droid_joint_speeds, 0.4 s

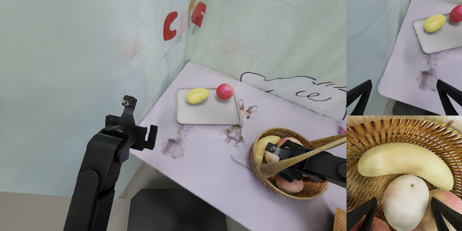R joints 8 61 37 -99 -16 13 39, 366 -371 58, 34 1 -94, 82 -49 29, 82. L joints -14 -4 -10 125 2 -4 -65, 433 133 210, 69 -18 -71, -25 -97 0, 99. Torso joints 13. Base. Camera 218 24 648, 50 0 -87, 0 -100 0

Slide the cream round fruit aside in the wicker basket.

[-0.05, -0.03, 0.02, 0.11, -0.15, 0.14, -0.29, 0.17, 0.00, 0.00, 0.00, 0.00, 0.00, 0.00, 0.00, 0.01, 0.000, 0.000, 0.000, 0.000]
